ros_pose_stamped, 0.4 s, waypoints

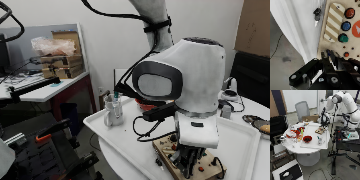R 403 -264 57, 1 -1 -100, 98 -21 1, 11. Camera 136 -378 417, 59 71 -39, 75 -66 -6
pose: {position: {x: 0.4035, y: -0.2638, z: 0.0566}, orientation: {x: 0.778, y: 0.628, z: 0.001, w: 0.006}}
gripper: {position: 0.0108}

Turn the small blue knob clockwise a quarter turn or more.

pose: {position: {x: 0.4034, y: -0.2630, z: 0.0567}, orientation: {x: 0.971, y: 0.237, z: -0.003, w: -0.002}}
gripper: {position: 0.0000}
